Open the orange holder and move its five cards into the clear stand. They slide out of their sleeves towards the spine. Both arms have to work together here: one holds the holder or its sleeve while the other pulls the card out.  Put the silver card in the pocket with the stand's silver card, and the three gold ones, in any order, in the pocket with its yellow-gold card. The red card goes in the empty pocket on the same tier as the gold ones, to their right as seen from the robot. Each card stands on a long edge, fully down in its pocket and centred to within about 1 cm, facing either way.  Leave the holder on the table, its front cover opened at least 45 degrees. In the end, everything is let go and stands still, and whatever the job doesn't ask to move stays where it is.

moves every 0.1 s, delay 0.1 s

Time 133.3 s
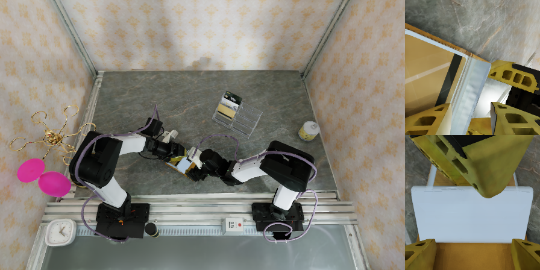C560 R494740345435565539551500586061 L488735350579562496562422503028

R521472485502500503500 L510498492504499508500
R529480480 L514496491503498510500
R524489484 L510495494503498509500
R524492484 L511492496503497510500
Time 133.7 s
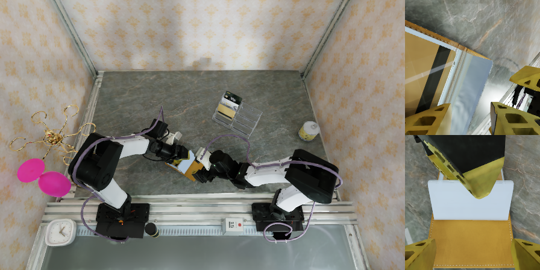C560 R502733341433563540551500586061 L492735347575566494566425501028

R524492483499500499500 L512489497503496512500
R529491480 L517489494504497514500
R528490479499500499500 L518490492504496515500
R518494485 L510493496503495512500
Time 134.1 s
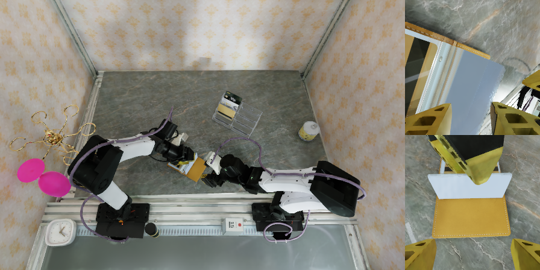C560 R511730336433563539551500586061 L497733345568574494574432499028

R517499486498501498500 L508497497503495512500
R517501487498501497500 L507498498503495512500
R517500487 L508499498504495512500
R511497492 L509502496503496511500
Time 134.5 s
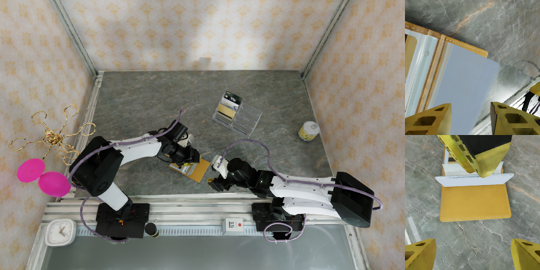C560 R517729331434565538550500587061 L502732342560580495580440499028

R505499496 L505507497502495511500
R502500498 L504509498502495511500
L502508500502496509500
R498497500 L502507501502496508500
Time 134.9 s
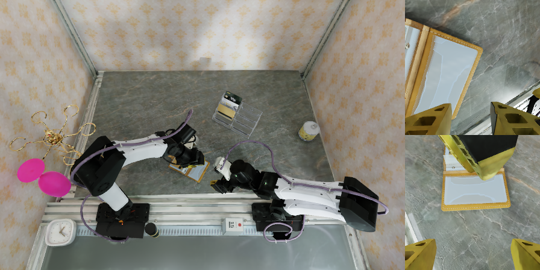C560 R519730330435567537550500587061 L505733340554584495584446499028

R497495501 L502507501502496507500
R497495501 L503508500503497507500
R498495502 L503508499503497506500
R498495502 L502506501503497505500
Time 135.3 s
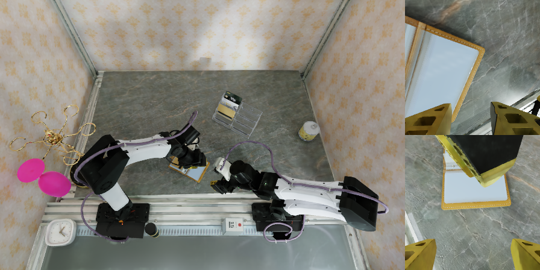C560 R519730329436567537550500586061 L506735340550586495586450499028

R498496501 L500504503503497504500
R498497501 L500502504503497503500
R498498501 L500501504503497503500
R498498501 L500501503503497503500
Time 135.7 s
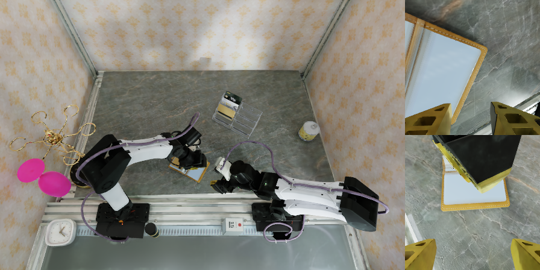C560 R519730330436566538551500586061 L506735339549587495587451500028

R498498501 L500502503503497503500
R498498501 L500502502502498503500
R498498501 L500501502
R498498500
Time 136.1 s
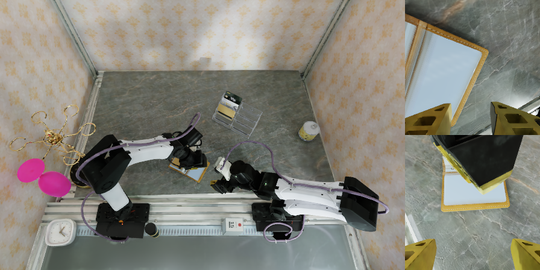C560 R519729330435566538551500586061 L507736340547588498588453500028

hold
hold
hold
R499500500500500500532 L496491501500500499500
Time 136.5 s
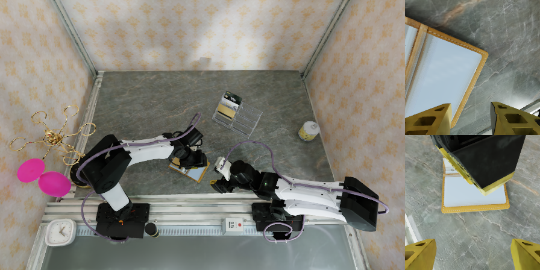C560 R519729330435566538551500586061 L507736340547588498588453501028

R499500500500500500532 L492481503500500497500
R500500500500500500517 L488477506500499496500
L486472509501500494500
R494501504 L484474512502500491500
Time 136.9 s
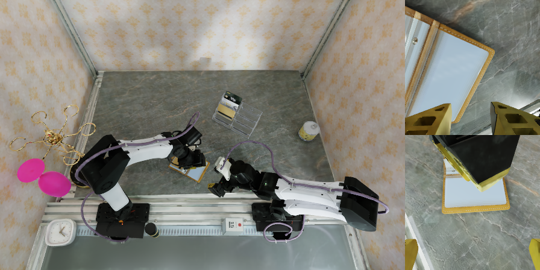C560 R519729330435565538551500586092 L504735340545589498589455503028

R488501508500499499500 L483479511502501490500
R476500515 L480485509502502489500
R464493523500498501500 L477491506501503490500
R465486521502497504500 L482494501501504491500
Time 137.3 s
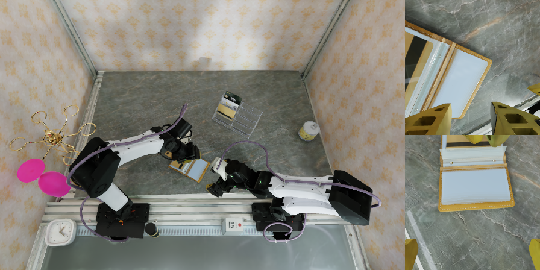C560 R516733331439570537551500586092 L498730346550586501586450506028

R462483524503496505500 L483493503502504490500
R462487523502495504500 L482492504502504489500
R465491522501495502500 L483491505503503489500
R466492521501495502500 L479490508504503487500
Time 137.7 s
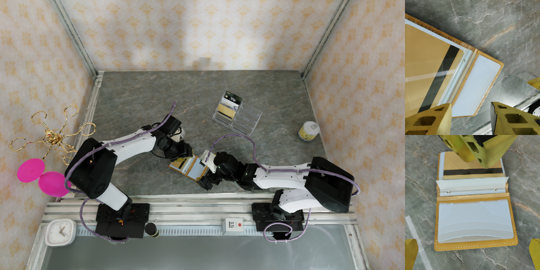C560 R506732338438569536551500586092 L491731348554584500584446509028

R467493519501495502500 L476490509504504486500
R475495515501495502500 L481490507504504488500
R481497511501496501500 L483491505504504488500
R487497509501496501500 L485492501503505488500
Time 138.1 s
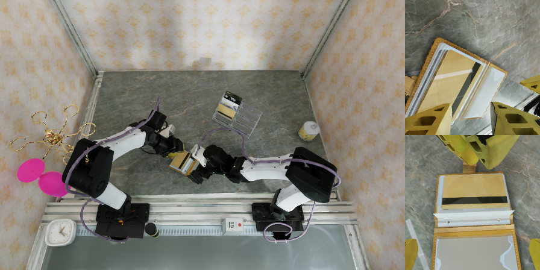C560 R497731342437569535549500587092 L483730354560580503579440511028

R487498509501496501500 L483494500502505488500
R488498508501497501500 L483495500502504490500
R488500508501497501500 L492497494501505492500
R487500508501497501500 L498499490500505493500
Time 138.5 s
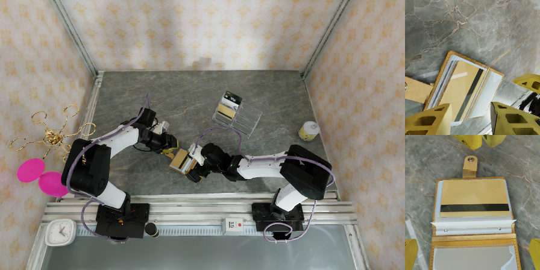C560 R495732344437569535548500588092 L478728357566575506575434508028

R487501509501497501500 L501500489499504495500
R489499508501497501500 L500501490498503495500
R490500507501497501500 L499501490498503496500
R491502507500497501500 L499501490498503496500
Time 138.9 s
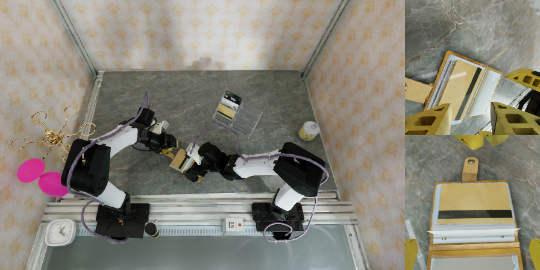C560 R493734345437569534548500588092 L478728357567574506574432506028

R491504507500497501500 L499501492498502497500
R493502506500497501500 L500501494
R494499505501497501500 L500500497
R494496505501497502500
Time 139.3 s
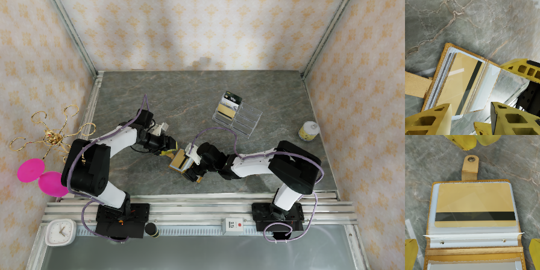C560 R492736346437570534547500588092 L478728355569572503572431506028

R494496505501497501500
R495497505
R495498504
R497499503
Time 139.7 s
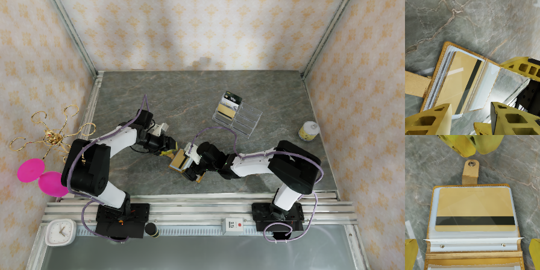C560 R491735346436569534547500588092 L478728355570572503571430506028

hold
hold
hold
hold
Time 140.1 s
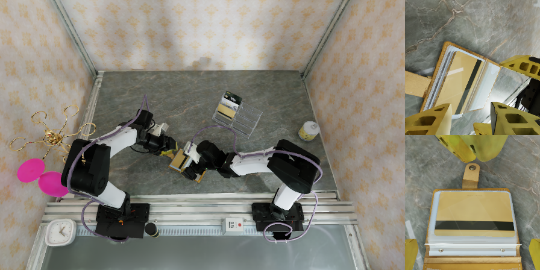C560 R490735347435568533545500589092 L478728355570572503571430506028

hold
hold
R501502500 L503503499501500497500
R501504500499501499500 L506506498501499494500
R501505500 L509508498501499491500
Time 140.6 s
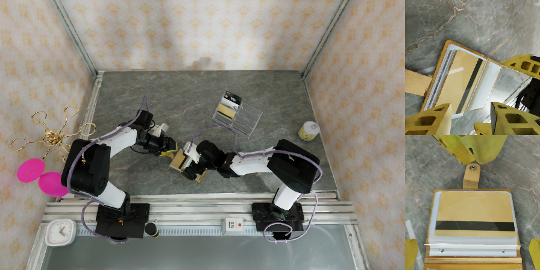C560 R490735347435569532545500589092 L478729353570571502571430506028

R500505501499501498500 L512505503503499489500
R500504501 L513502507504499490500
R500504501499502498500 L513503508504499491500
R502506500498502497500 L512504507503499493500
